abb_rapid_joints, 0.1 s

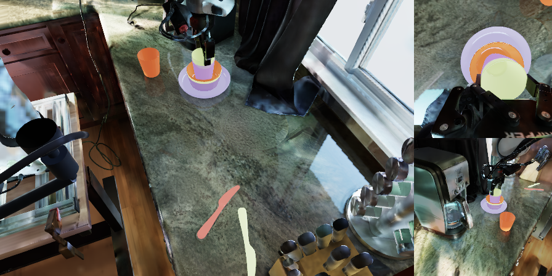R joints 16 9 -11 -118 2 128 3, 576 49 114, 0 0 -100, 0 100 0, 77. Camera 337 -672 679, 20 57 -80, 94 -34 -1
MoveAbsJ [15.9,9.3,-11.4,-118.1,1.6,128.5,3.0], vmax, fine, tool0;
g_MoveTo 76.6;

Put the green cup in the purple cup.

MoveAbsJ [15.6,9.2,-11.1,-118.1,1.6,128.5,3.0], vmax, fine, tool0;
g_MoveTo 41.6;
